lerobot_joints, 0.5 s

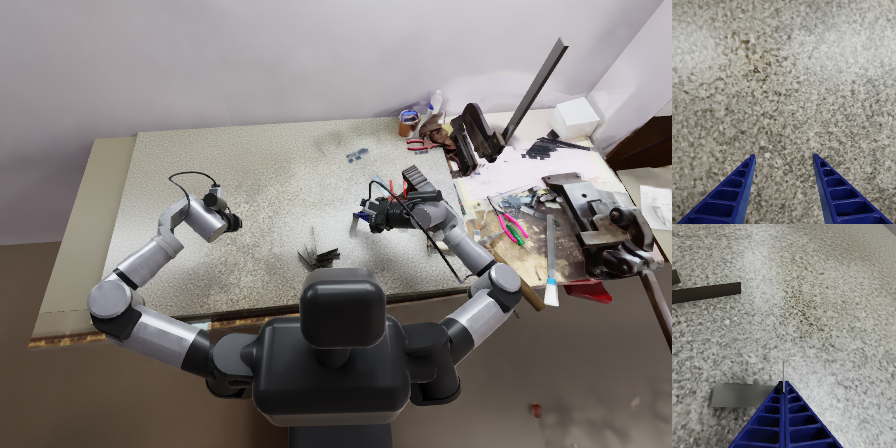R joints -55 -64 42 -93 -106 46 -148, 501 -100 61, 35 75 -56, 94 -25 24, 3. L joints -85 94 -70 -109 87 70 42, 445 332 103, 42 4 -91, 9 -100 0, 49. Camera -91 -14 1120, 47 -1 -88, -3 -100 -1
{"right_j1.pos": -55.2, "right_j2.pos": -64.3, "right_j3.pos": 42.0, "right_j4.pos": -92.6, "right_j5.pos": -106.4, "right_j6.pos": 46.3, "right_j7.pos": -147.6, "right_grip.pos": 2, "left_j1.pos": -85.2, "left_j2.pos": 93.5, "left_j3.pos": -69.8, "left_j4.pos": -109.3, "left_j5.pos": 87.0, "left_j6.pos": 69.8, "left_j7.pos": 42.1, "left_grip.pos": 48}

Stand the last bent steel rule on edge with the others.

{"right_j1.pos": -57.0, "right_j2.pos": -65.6, "right_j3.pos": 39.7, "right_j4.pos": -95.8, "right_j5.pos": -103.4, "right_j6.pos": 49.1, "right_j7.pos": -136.7, "right_grip.pos": 0, "left_j1.pos": -85.2, "left_j2.pos": 93.5, "left_j3.pos": -69.8, "left_j4.pos": -109.3, "left_j5.pos": 87.0, "left_j6.pos": 69.8, "left_j7.pos": 42.1, "left_grip.pos": 48}
